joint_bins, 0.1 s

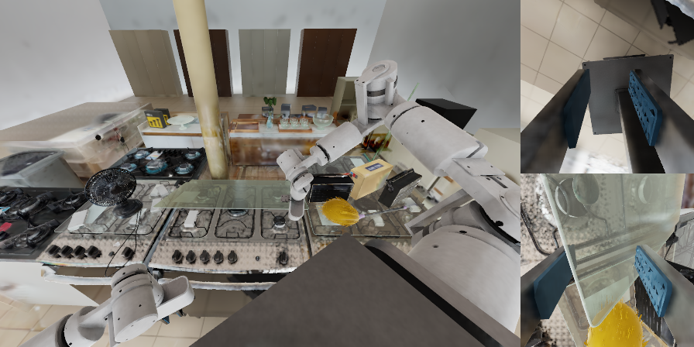R joints 14 66 -35 -105 67 76 39, 430 -445 196, 40 -35 -85, 63 -57 53, 48. L joints 35 97 -11 -87 -49 102 -81, 343 106 88, 8 1 -100, -9 -100 -2, 30. Torso joints 368. Base. Head -33 37. Camera 45 -31 771, 68 -43 -59, -53 -85 0

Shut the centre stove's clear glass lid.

126 133 125 127 125 128 137 130 128 128 128 128 128 128 128 81 128 128 128 128 128 128
